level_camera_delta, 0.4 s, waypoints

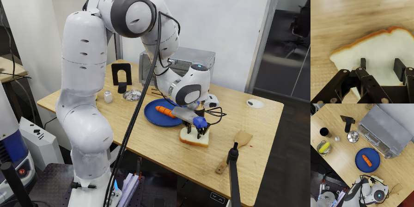R 177 713 803, 3 100 2, -75 1 66, 51. Camera 736, 0 56 83, 100 0 0

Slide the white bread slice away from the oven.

R411509465496487504499
